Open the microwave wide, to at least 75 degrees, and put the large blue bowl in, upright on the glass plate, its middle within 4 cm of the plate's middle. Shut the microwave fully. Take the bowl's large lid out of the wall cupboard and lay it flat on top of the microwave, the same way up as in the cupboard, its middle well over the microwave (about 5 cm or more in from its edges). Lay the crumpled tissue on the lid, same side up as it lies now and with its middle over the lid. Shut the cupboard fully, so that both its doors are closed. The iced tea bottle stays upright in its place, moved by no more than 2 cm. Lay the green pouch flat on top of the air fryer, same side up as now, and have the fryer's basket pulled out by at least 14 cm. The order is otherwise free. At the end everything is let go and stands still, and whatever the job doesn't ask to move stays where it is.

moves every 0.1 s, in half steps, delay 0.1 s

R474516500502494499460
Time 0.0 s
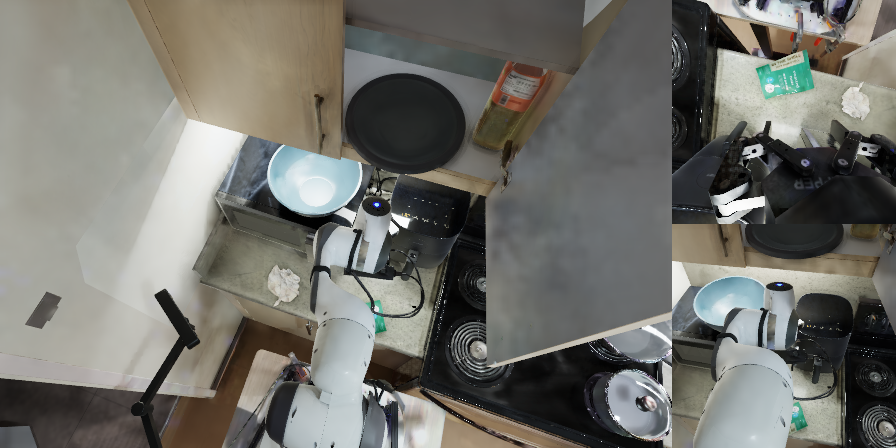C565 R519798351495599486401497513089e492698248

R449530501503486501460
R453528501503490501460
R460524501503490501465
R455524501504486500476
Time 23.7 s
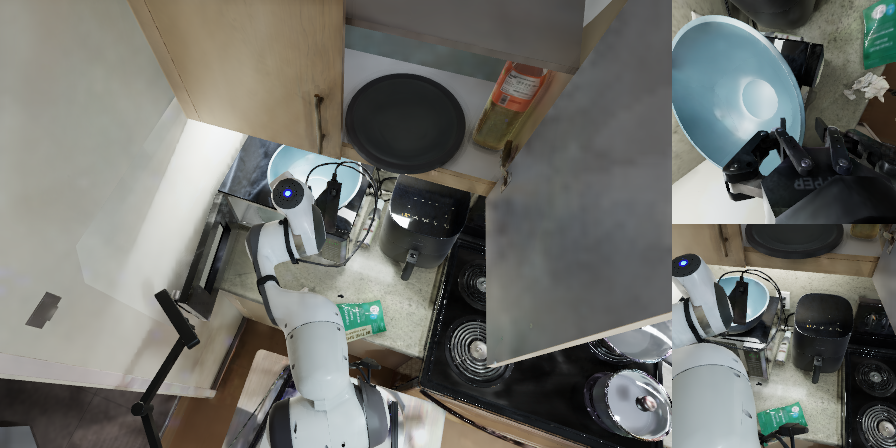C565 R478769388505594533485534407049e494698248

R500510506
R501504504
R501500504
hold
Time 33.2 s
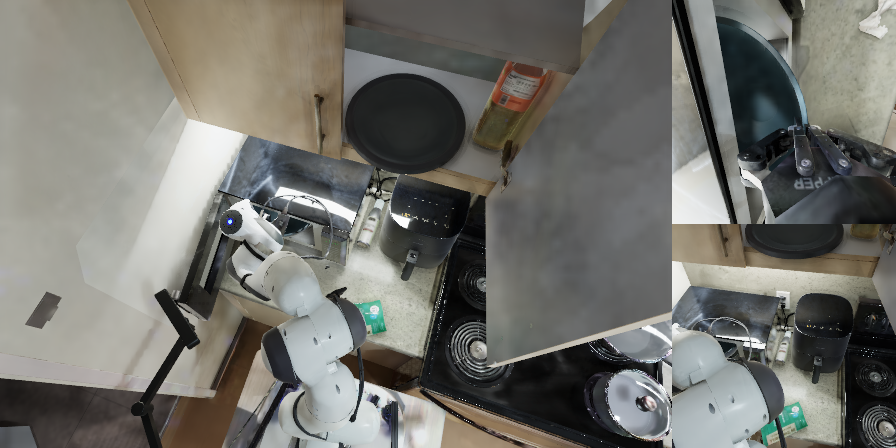C565 R440824396512594531466533412006e487707286

R503512507
R502512506
R501506504
hold
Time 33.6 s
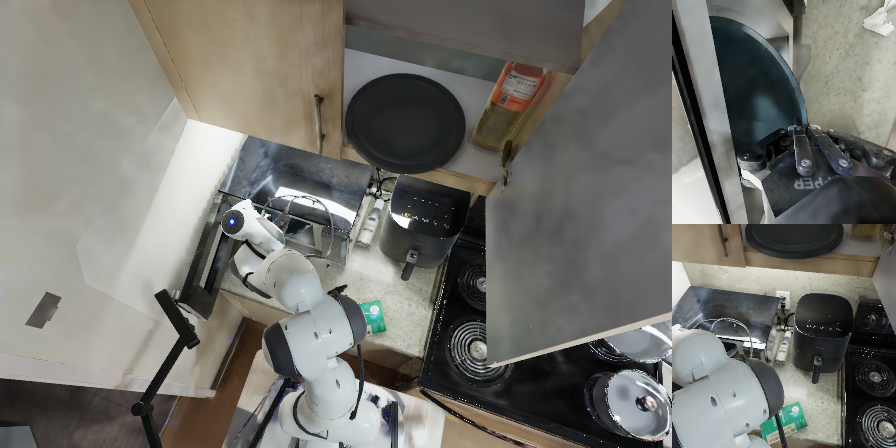C565 R440826397512594531466533412006e487708288

hold
hold
hold
R502500499500500500523
R501500497500500500523
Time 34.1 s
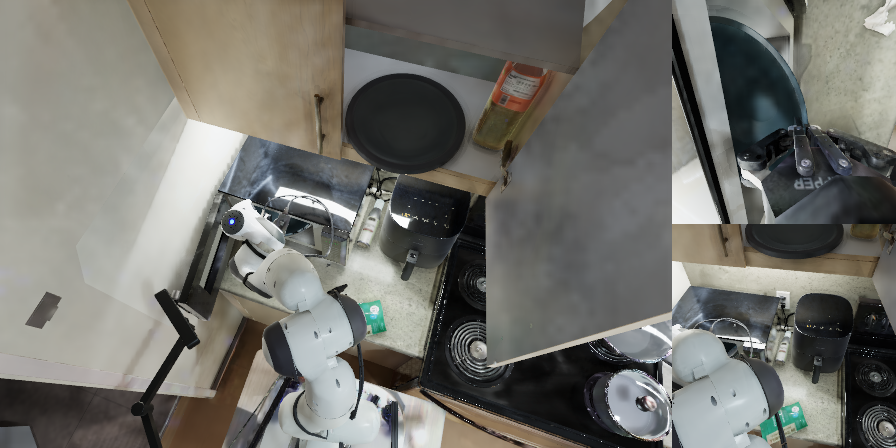C565 R440826397512594531466534412007e487709288

R501498497500500500521
R499502496500500500511
R497484493
R495464487
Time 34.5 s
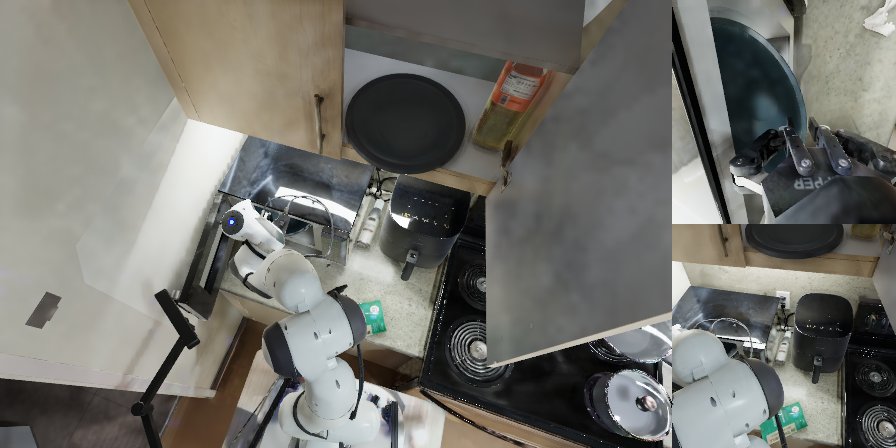C565 R440825397512594532466534412029e487708286

R494456479504500499500
R492462475506500498500
R490490476517500493500
R489506478528500489500
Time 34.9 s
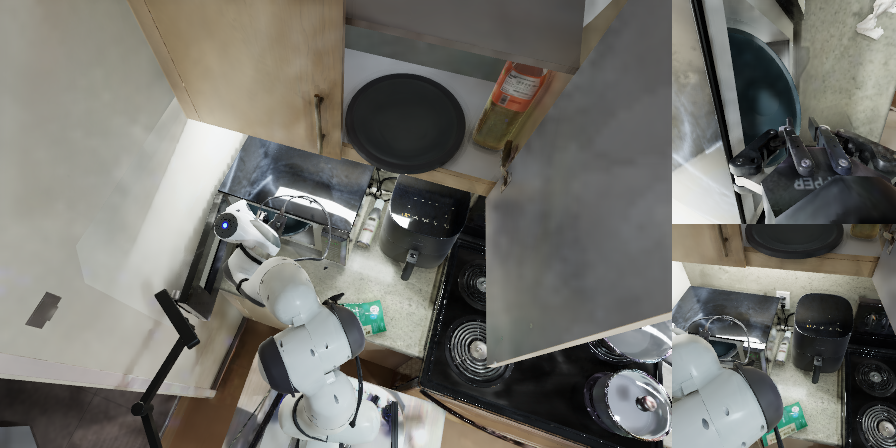C565 R438817393514592537467540414029e485705280

R488518475535500486500
R490514474536500488500
R497518493538500487500
R501532502538500487500
